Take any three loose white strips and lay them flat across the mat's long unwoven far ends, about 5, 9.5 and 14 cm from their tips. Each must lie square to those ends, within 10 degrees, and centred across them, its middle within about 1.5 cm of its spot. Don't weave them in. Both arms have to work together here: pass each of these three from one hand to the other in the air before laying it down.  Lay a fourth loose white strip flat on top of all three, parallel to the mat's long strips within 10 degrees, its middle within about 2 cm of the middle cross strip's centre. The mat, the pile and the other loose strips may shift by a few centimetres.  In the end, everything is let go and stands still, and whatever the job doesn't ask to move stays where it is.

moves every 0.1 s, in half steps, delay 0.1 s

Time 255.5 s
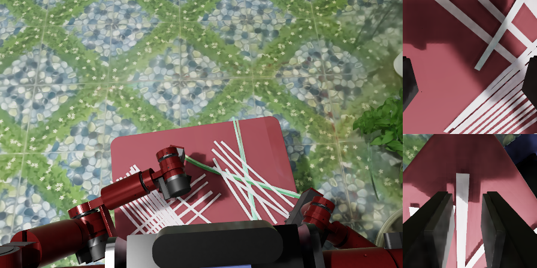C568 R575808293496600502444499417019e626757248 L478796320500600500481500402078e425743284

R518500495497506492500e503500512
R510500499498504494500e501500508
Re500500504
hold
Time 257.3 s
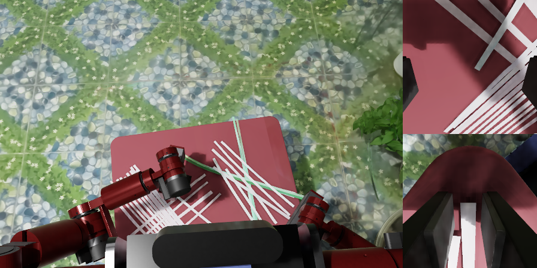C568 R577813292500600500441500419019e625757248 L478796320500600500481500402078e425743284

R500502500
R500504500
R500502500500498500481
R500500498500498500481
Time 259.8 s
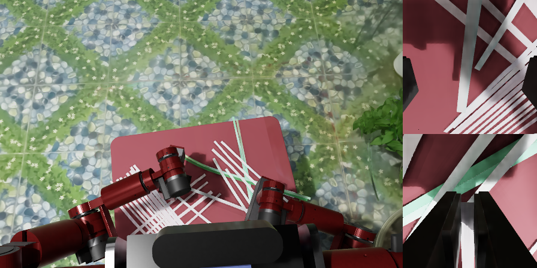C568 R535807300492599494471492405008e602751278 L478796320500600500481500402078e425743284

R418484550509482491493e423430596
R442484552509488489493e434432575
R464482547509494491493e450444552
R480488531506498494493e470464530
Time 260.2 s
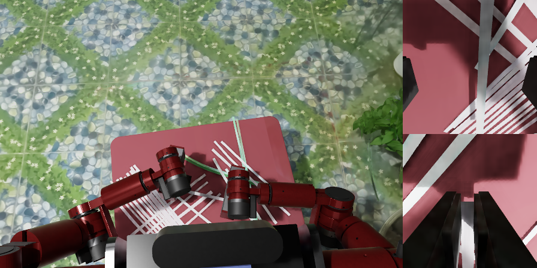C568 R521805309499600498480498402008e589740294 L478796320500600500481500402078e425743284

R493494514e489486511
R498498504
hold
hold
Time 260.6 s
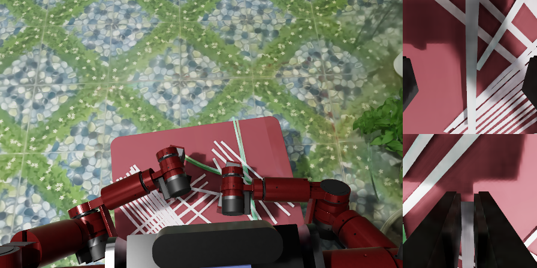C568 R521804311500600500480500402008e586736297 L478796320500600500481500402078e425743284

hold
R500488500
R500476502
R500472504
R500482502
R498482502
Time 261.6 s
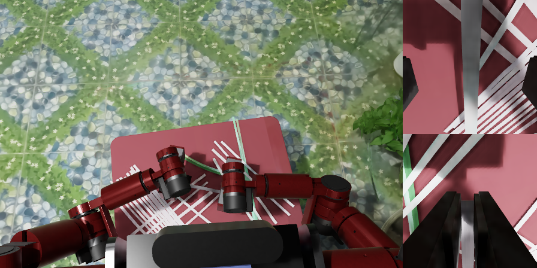C568 R521796311500600500480500402008e586734299 L478796320500600500481500402078e425743284

hold
hold
L500500500500500500460
L500500500500500500460
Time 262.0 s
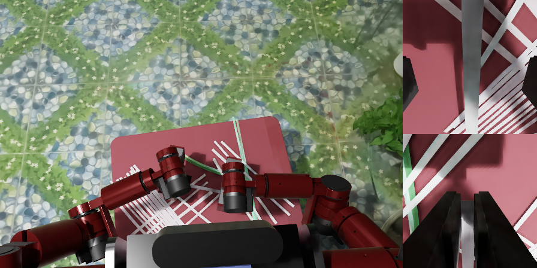C568 R521796311500600500480500402008e586734299 L478796320500600500481500402061e425743284

L500500500500500500460
L500500500500500500460
L500500500500500500471
L500500500500500500491
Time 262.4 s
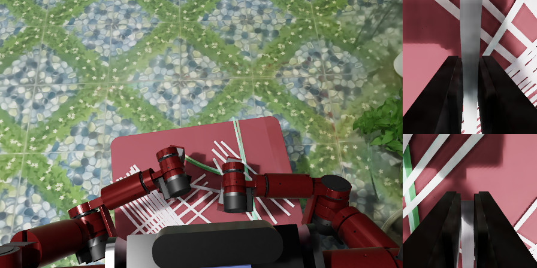C568 R521796311500600500480500402008e586734299 L478796320500600500481500402008e425743284

L500500500500500500492
L500500500500500500492
L500500500500500500492
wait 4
R500500500500500500515
R500500500500500500515
R500500500500500500507
hold
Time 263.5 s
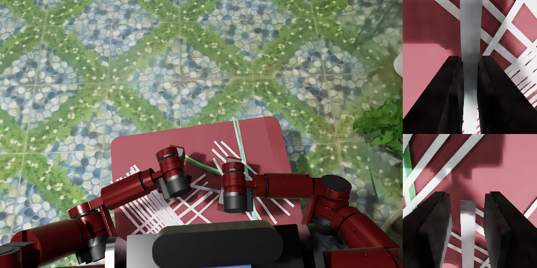C568 R521796311500600500480500402023e586734300 L478796320500600500481500402008e425743284

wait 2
R500488500
R500476500
R498482502
R498480500
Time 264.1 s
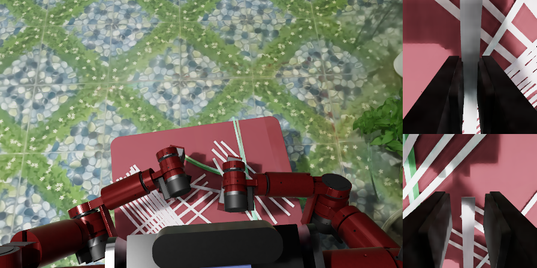C568 R521793312500600500480500402023e586733300 L478796320500600500481500402008e425743284

R498474500
R496474500
R498486500
R498496500
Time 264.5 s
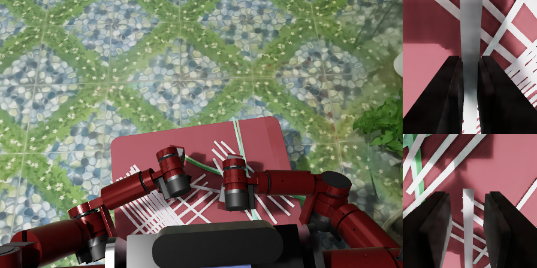C568 R521788311500600500480500402023e585732301 L478796320500600500481500402009e425743283

hold
hold
L492504497500490498492e495512488
L468514494501462492492e485538455
L427530484499432490492e472562418
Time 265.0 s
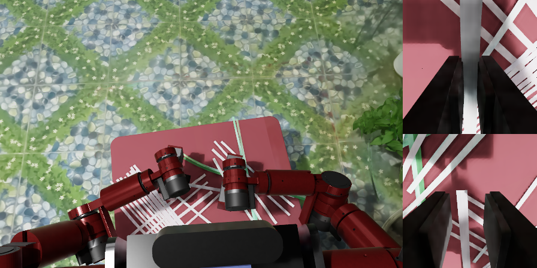C568 R521788311500600500480500402023e585732301 L476797320503600501495501400009e423747277

L382546471494410494492e466568389
L349554457494402502492e467560377
L348548444495414510492e472544388
L393532452495444510492e482524424
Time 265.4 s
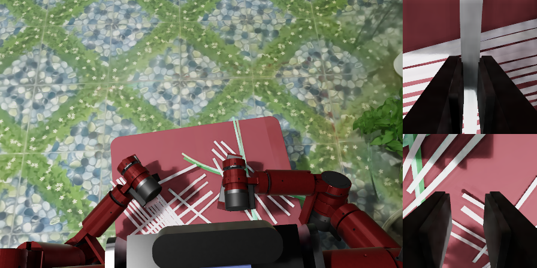C568 R520788311500600500480500402023e585732301 L446806313501600501559500419009e418757259

L460514477498480502492e492508469
L492504495
hold
hold
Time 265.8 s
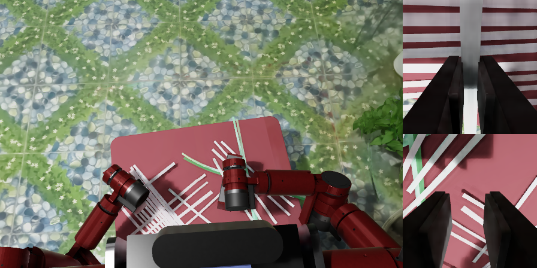C568 R520788311500600500480500402023e585732301 L441808310500600500566500425009e416760252

hold
L498506500
L498514500498500502492
L498512498
L500510500
L500512500
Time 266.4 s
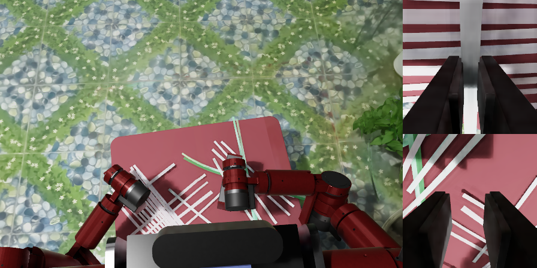C568 R520788311500600500480500402023e585732301 L441810310500600500566500425009e416760252

L498512500
L500508500
L500504500
L500504500
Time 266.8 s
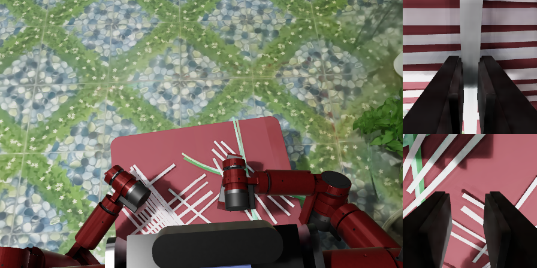C568 R520788311500600500480500402023e585732301 L441812310500600499566500425009e415760251

L500504498
L500504498
L500504500500500502514
L500502500500500502514
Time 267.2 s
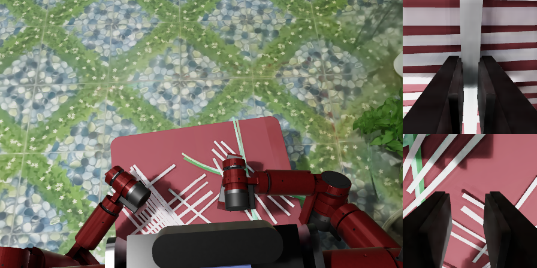C568 R520788311500600500480500402023e585732301 L441813310499600499566500425016e415760251

L500500500500500500506
L500500500
L500500500
hold
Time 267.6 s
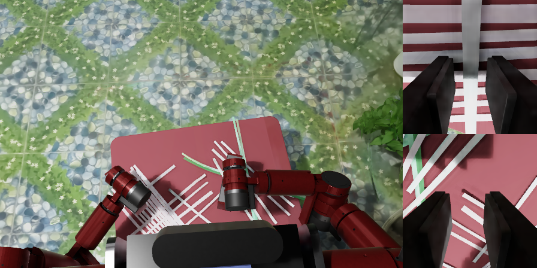C568 R520788311500600500480500402023e585732301 L441813310499600499566500425022e416759253

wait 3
L525494510500512498500e505496514
L582476528501542492500e516484553
L637452544503576488500e529466594
L653434544505596492500e539448615
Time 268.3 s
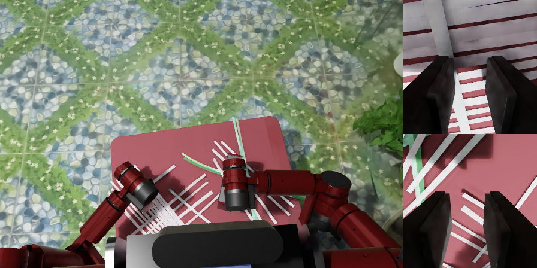C568 R520788311500600500480500402023e585732301 L458808314504600499539497408022e419755262

L630432534506594502500e544434614
L590442525505578508500e537434595
L549462518505548508500e524454558
L517484511504516504500e510480523
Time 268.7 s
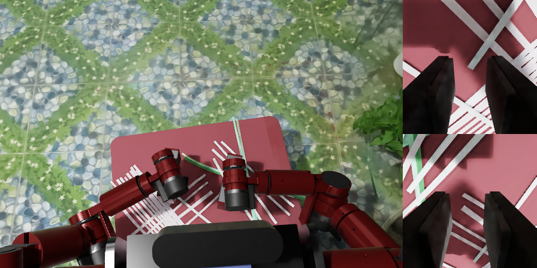C568 R520788311500600500480500402023e585732301 L478797319500600500483500402022e425745280

L504496502
hold
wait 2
R504502502502504500500e504500500
R512508505502510500500e514502503
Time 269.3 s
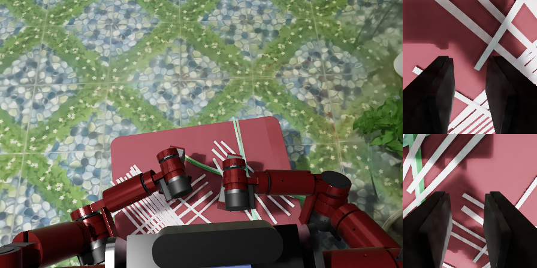C568 R521788312500600500479500402023e586732302 L479797320500600500482500402022e426744282

R523518508502516500500e526504506
R533526511504524500500e539506509
R543532509506530500500e549506510
R554536504504534500500e557506510
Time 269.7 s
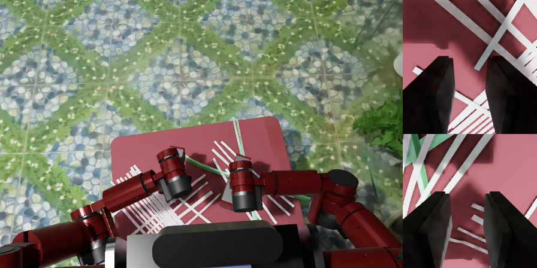C568 R527793313499600504461503408023e593733303 L479796320500600500482500402022e426744282

R560538499502538500500e564506509
R565540493502540500500e566506505
R569542487500538500500e568504503
R570540479496536500500e568502501
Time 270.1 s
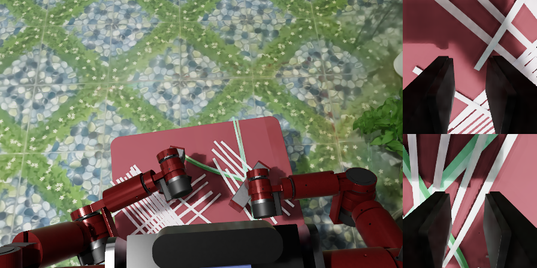C568 R539801311499600505436503423023e606734304 L479796320500600500482500402022e426744282

R566536475496534500500e562500499
R558530472496532500500e554498496
R550524474494526498500e544498495
R538518481496520498500e532498496
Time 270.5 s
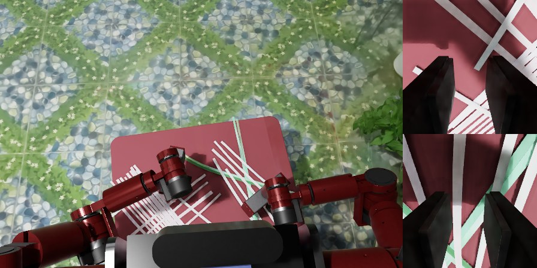C568 R551807306500600501420501440023e617734304 L479796320500600500482500402022e426744282

R523510488498512500500e522498498
R510504495e510498499
hold
hold
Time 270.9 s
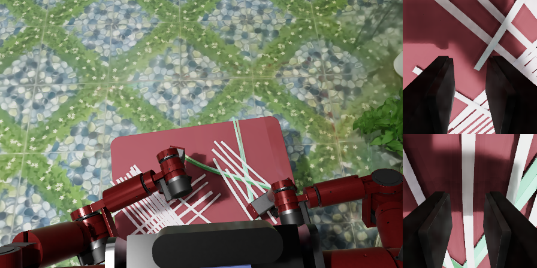C568 R554809304500600500417500445023e621734304 L479796320500600500482500402022e426744282

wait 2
R500508500500500500494
R500514500500500500494
R502518498
R502518498
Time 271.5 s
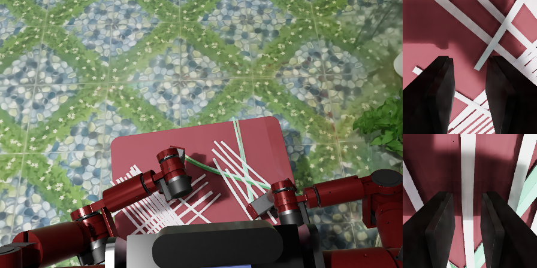C568 R554811304500600500417500445018e621734303 L479796320500600500482500402022e426744282

R502510500
R500506500
R500504500
R500504500
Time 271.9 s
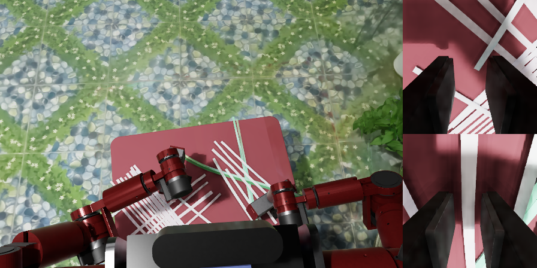C568 R554813304500600500417500445018e621735303 L479796320500600500482500402022e426744282

R500504500
R500504498
R500504498
R500504500
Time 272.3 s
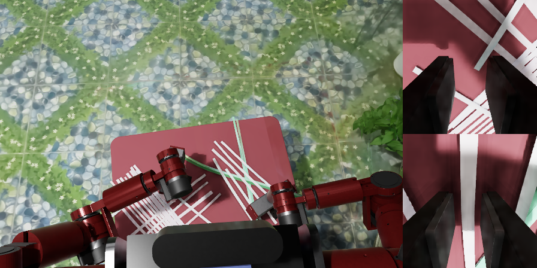C568 R554814304500600500417500445018e621735302 L479796320500600500482500402022e426744282

hold
R500502500500500500482
R500502500500500500482
R500500500500500500494
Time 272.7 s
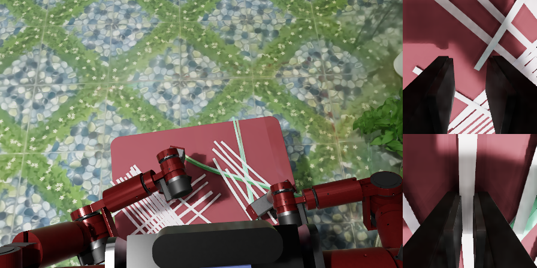C568 R554814304500600500416500445007e621735302 L479796320500600500482500402022e426744282

R500500500500500500494
R500500500500500500494
R500490500
R500480500
R498474500e500502498
R498472502e500502498
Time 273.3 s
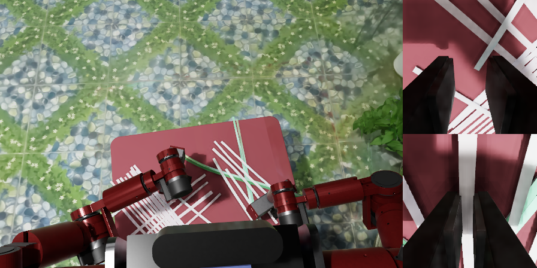C568 R554810304500600501416501445007e621735303 L479796320500600500482500402022e426744282

R498480498
R498490500
hold
hold
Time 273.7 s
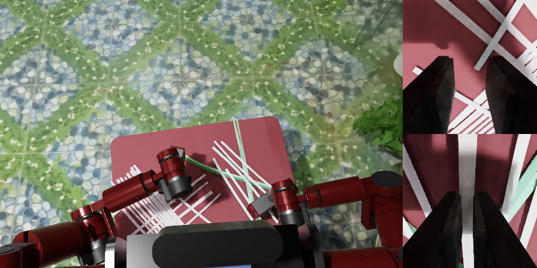C568 R554808304500600500417500445007e620735303 L479796320500600500482500402022e426744282

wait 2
R494500502500496500494e494498504
R477502506498488500494e475496508
R457504513498478498494e453494513
R437502517500468498494e433490517
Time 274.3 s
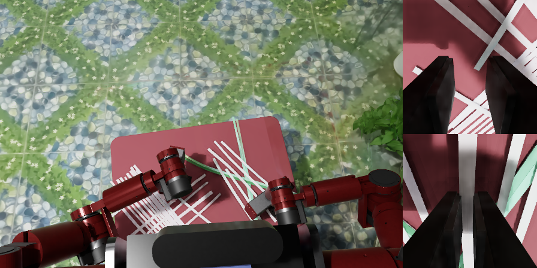C568 R549809305501600499422500438007e615734304 L479796320500600500482500402022e426744282

R418498518500462500494e418484518
R408494517500460500494e409478513
R405490515500458502494e405474509
R407484511500458502494e410472503
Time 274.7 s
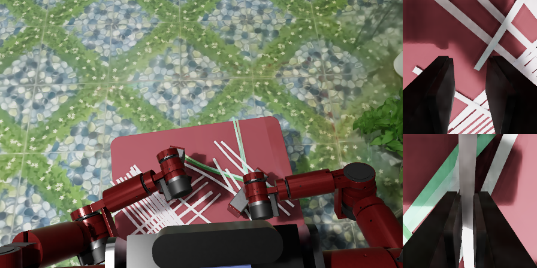C568 R531808309501600499445499417007e598730307 L479796320500600500482500402022e426744282

R415480510502464500494e414470498
R425480504502470502494e428474495
R442484502502476502494e446478494
R464490501502486502494e466486495
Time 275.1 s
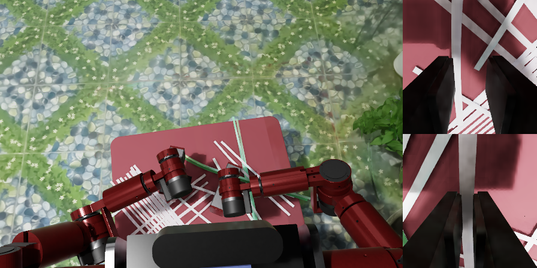C568 R516804310500600500465500406007e584725306 L479796320500600500482500402022e426744282

R486494501e488494497
hold
hold
hold
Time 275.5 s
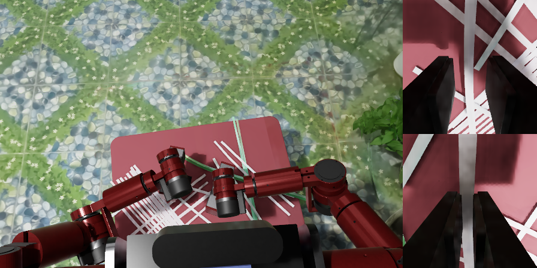C568 R514804310500600500468500405007e581724306 L479796320500600500482500402022e426744282

hold
R500488500
R500476498
R498472500
R498484500e499516488
R500484500e499522484
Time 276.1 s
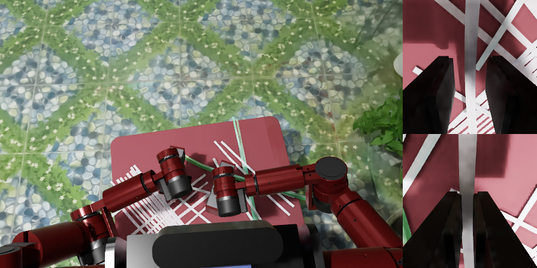C568 R514799311500600501468501405007e581723307 L479796320500600500482500402022e426744282

R498478494
R498478498
R498490500
Re497510492
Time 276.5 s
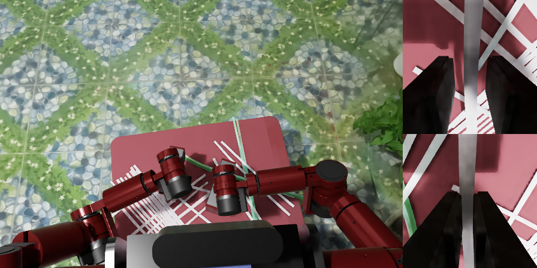C568 R514795310500600500468500405007e581725306 L479796320500600500482500402022e426744282

Re497510490
R498500496
hold
hold
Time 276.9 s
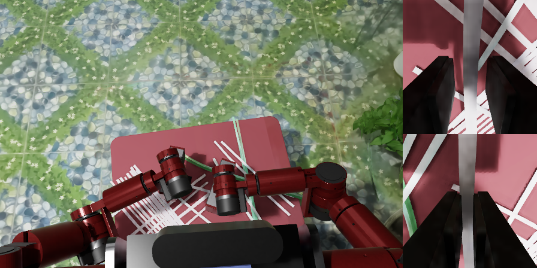C568 R514795310500600500468500405007e581726305 L479796320500600500482500402022e426744282

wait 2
L500500500500500500478
L500500500500500500478
L500500500500500500493
L500500500500500500493
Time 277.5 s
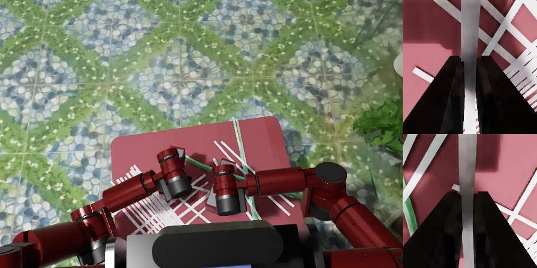C568 R514795310500600500467500405007e581726305 L479797319500600500481500402007e426744282

L500500502500500500493
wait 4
R500500500500500500516
R500500500500500500516
R500500500500500500507
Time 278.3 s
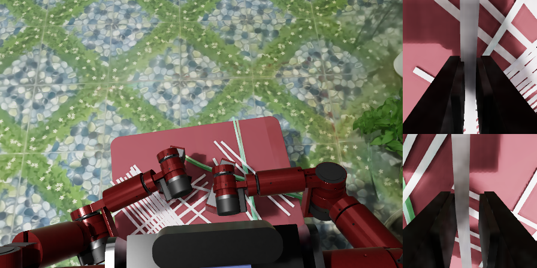C568 R514795310500600500468500405023e581726305 L479796320500600500481500402007e426743282

hold
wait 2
R500488500
R500476500
R500482500
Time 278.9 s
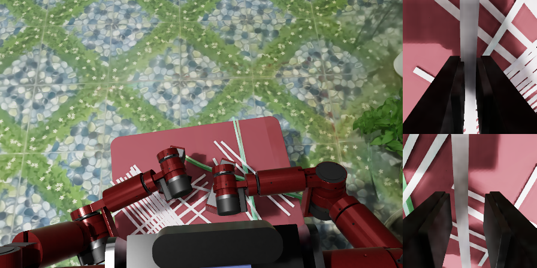C568 R514793310500600500468500405023e581726305 L479796320500600500481500402007e426743282

R500482500e495510490
R500476502e493512487
R496476496
R498486498
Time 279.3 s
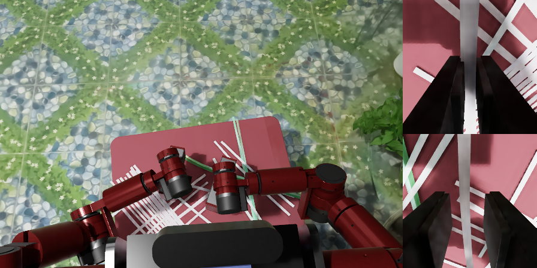C568 R514788310500600500468500405023e581726304 L479796320500600500481500402007e426743282

hold
hold
hold
L496504496500494498493e497510490
L485512483500476494493e491530463
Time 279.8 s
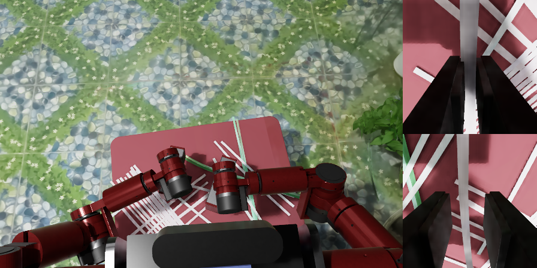C568 R514788310500600500468500405023e580726304 L478797320500600500483500402007e425746279

L464522467499456490493e485552429
L437532453497438492493e482562398
L406540439496424496493e481560376
L385542427494420500493e480550368
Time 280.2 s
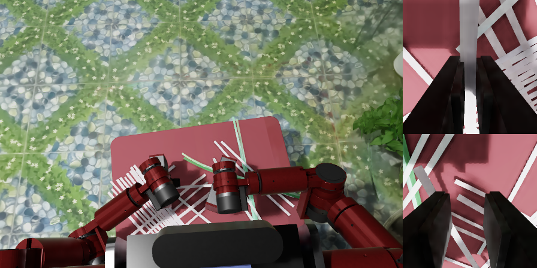C568 R514788310500600500468500405023e580726304 L465802312505600502528501404007e423755262

L376540418492422505493e481536372
L391530426493438510493e486520399
L430518447495462508493e491510435
L472506476498486504493e496502474
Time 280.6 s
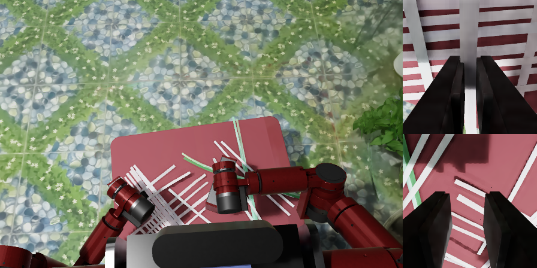C568 R514788310500600500468500405023e580726304 L443808298499600500568500426007e420761242

L494502494
hold
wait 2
L500508500
L500514500
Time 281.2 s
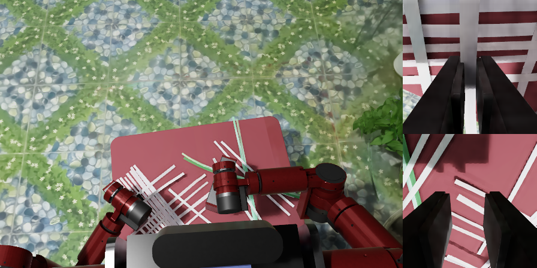C568 R514788310500600500468500405023e580726304 L442808298499600500568501427007e419761240

L498512498
L498510498
L498512498
L498512500498500502493
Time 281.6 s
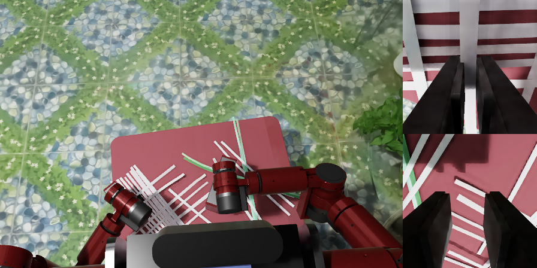C568 R514788310500600500468500405023e580726304 L442811297499600500568501427007e419761239

L500508500
L502504500
L500504500
L500504500
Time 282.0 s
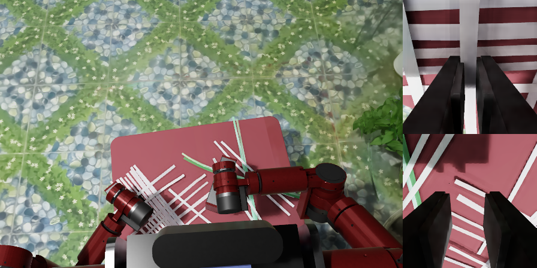C568 R514788310500600500468500405023e580726304 L442812297498600499568500427007e419761239

L500504500e511498493
L500504500500500500515e511498493
L502502498500500498515
L500500498500500500506
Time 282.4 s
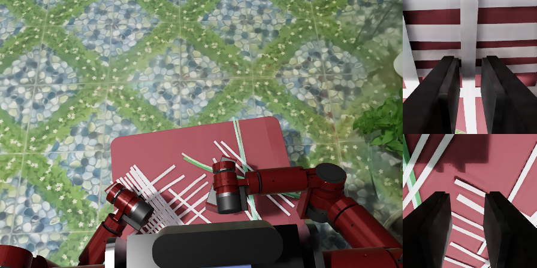C568 R514788310500600500468500405023e580726304 L442813297498600499568500427022e420761238

hold
hold
hold
L500492500
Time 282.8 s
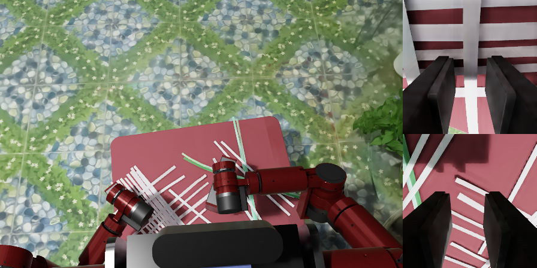C568 R514788310500600500468500405023e580726304 L442813297498600499568501427022e420761238

L500484500
L502480502
L502478502
L500486502
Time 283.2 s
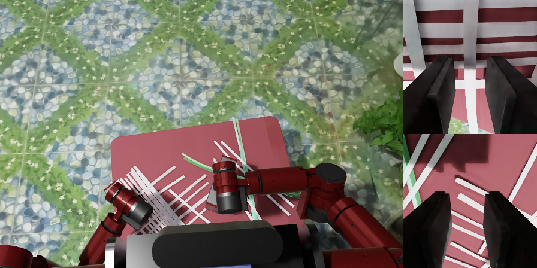C568 R514788310500600500468500405023e580726304 L442809297498600499568500427022e420761239

hold
hold
hold
L517498511500508498500e501498512
L557490536503530492500e505494546
